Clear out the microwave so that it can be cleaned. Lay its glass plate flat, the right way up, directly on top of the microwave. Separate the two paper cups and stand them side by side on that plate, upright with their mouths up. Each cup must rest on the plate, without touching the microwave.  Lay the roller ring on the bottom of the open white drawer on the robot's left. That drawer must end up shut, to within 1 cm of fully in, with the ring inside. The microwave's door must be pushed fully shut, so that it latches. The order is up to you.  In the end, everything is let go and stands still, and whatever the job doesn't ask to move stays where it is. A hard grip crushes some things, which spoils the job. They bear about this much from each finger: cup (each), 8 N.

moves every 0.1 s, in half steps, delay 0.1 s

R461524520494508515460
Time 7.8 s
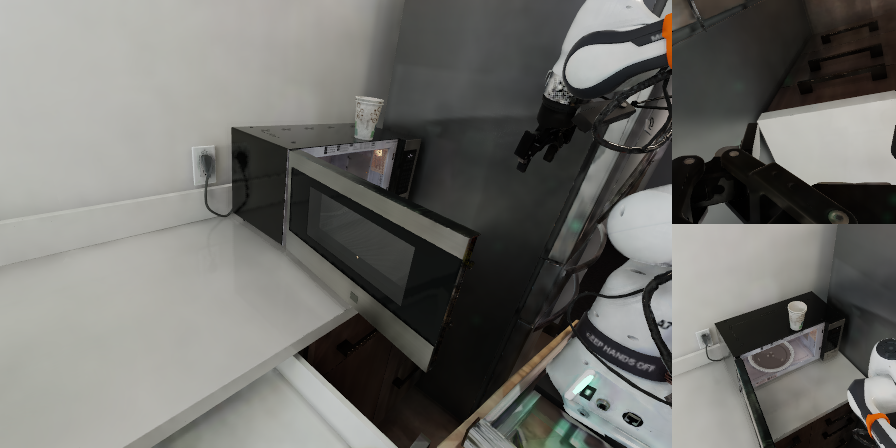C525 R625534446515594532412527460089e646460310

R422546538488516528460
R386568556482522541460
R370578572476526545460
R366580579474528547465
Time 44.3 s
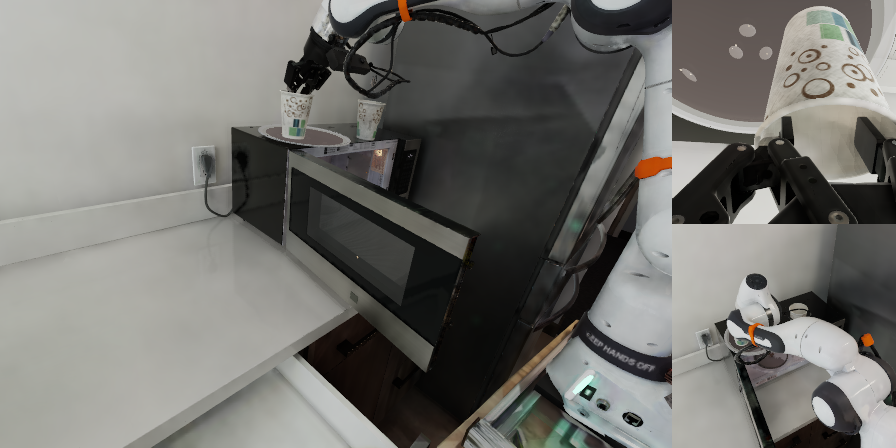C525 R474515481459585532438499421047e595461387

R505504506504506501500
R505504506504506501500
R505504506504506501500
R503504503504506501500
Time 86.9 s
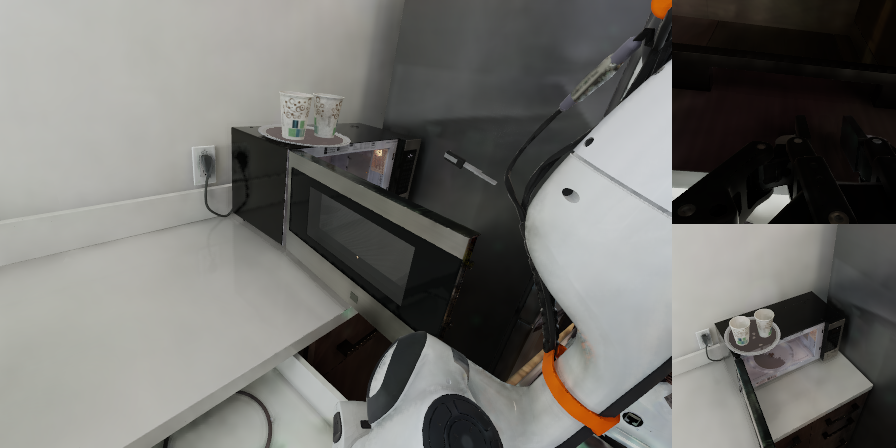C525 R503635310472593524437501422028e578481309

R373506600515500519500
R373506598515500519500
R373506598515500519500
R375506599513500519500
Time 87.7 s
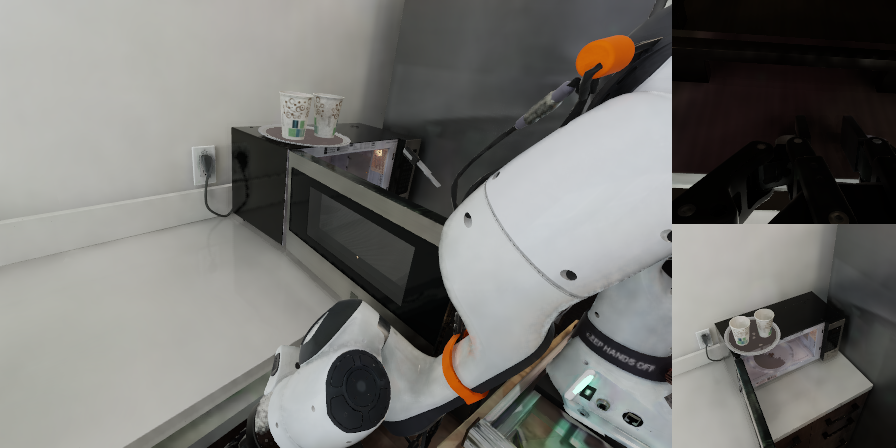C525 R475634337461584536434501425028e570494308

R437508538504496507500
R445508532503494505500
R447508530503494505500
R455508524501494502500
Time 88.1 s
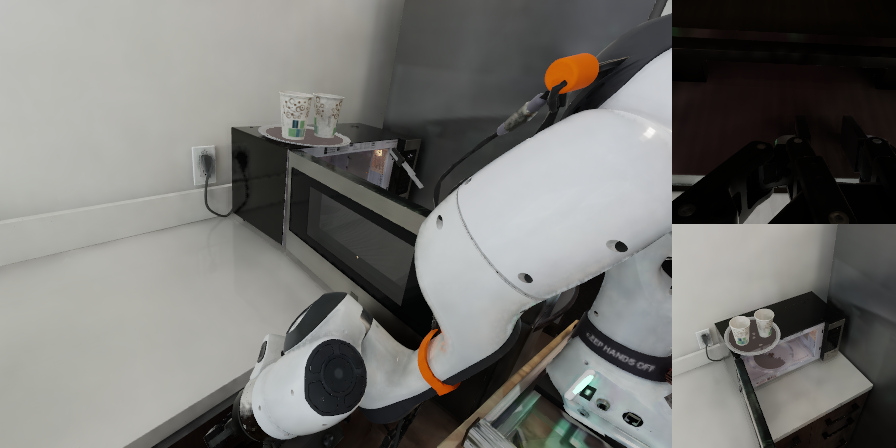C525 R469634343459583538433500426028e567498309

R461508518501494502500
R469508512502492501500
R476508505502492501500
R478510504502492501500
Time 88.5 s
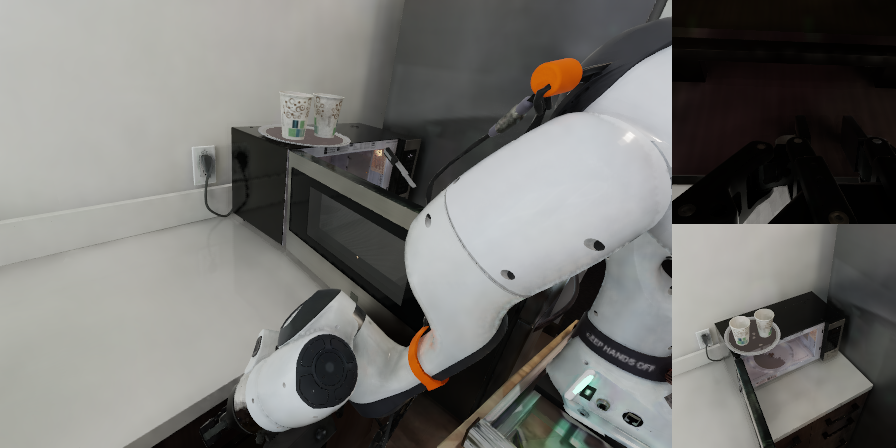C525 R467634345458582538432500426028e565499311

R478510504502492501500
R480508505
R484508506
R488504507
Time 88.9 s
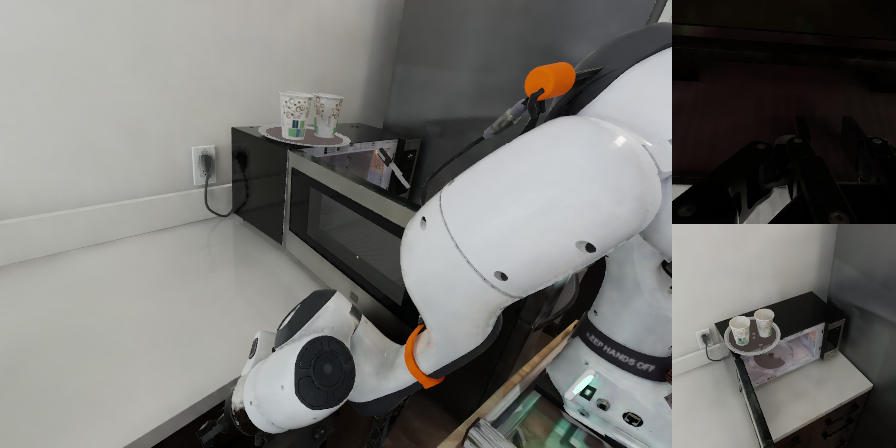C525 R465635344457582537435501424028e565500311

R489502509
R491500510
R490498512
R490498512
R490496512
R490496512
R490496512
R490496512
R490496512
R521478485497504497472
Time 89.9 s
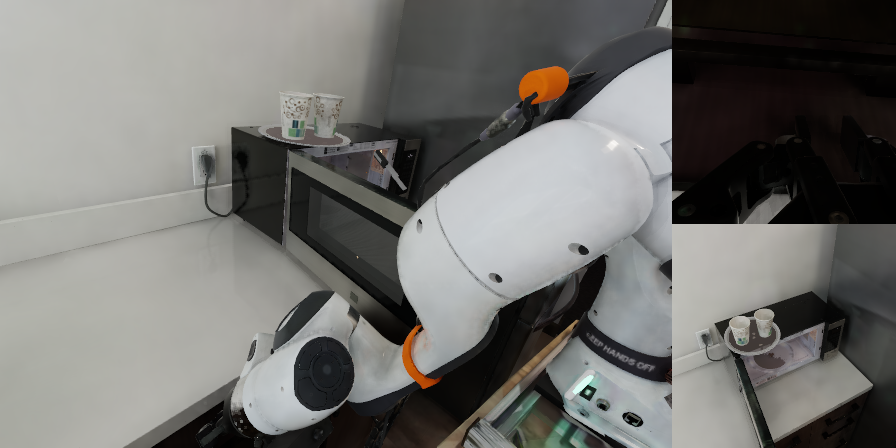C525 R465636344457582537436501423028e564500312

R552460459493504494472
R577424443487504486474
R606396431483504480485
R604354458477504470495
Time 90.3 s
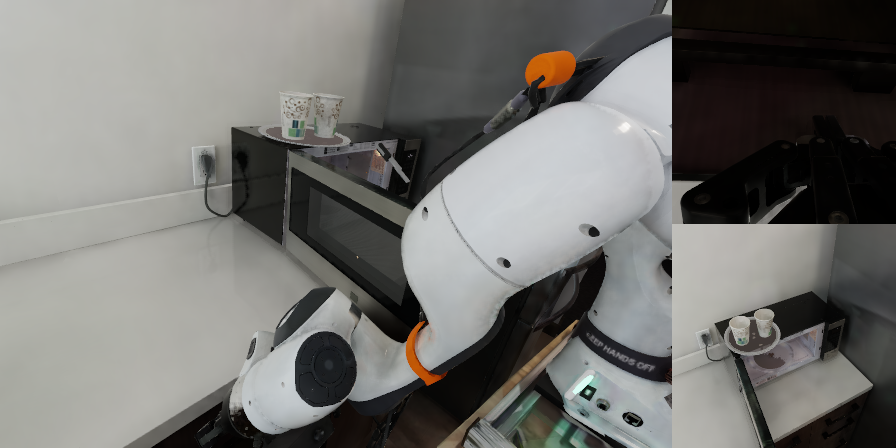C525 R466632340457584535436499424003e565495315

R595322488473504463500
R581304530471502462500
R572298561470500462500
R574320588474498467500
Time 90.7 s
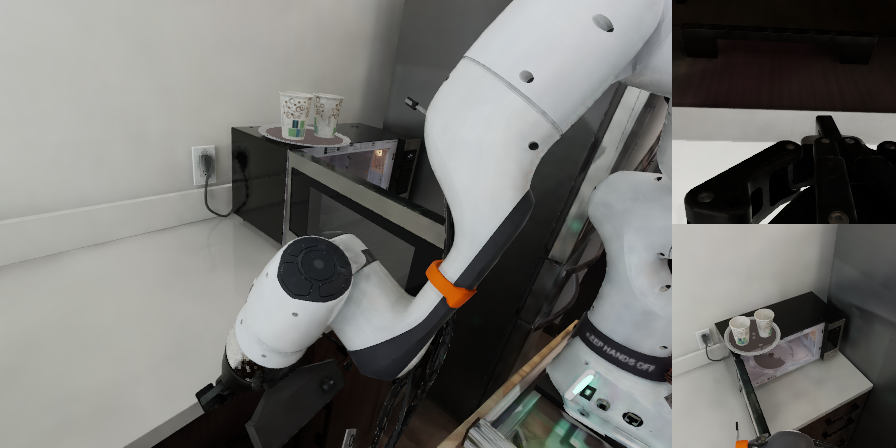C525 R469610342469591527433499426000e571473334

R580350596478496469500
R586376596479496471500
R590392591481494473500
R602398584482494476500
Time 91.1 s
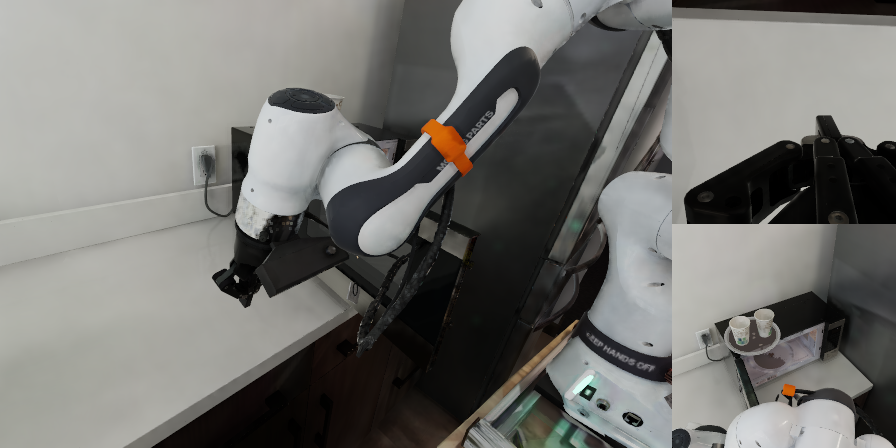C525 R471583365479596519432499427000e584459353

R613400577485494481500
R626402566486494483500
R637404559486496485500
R644410555485496487500
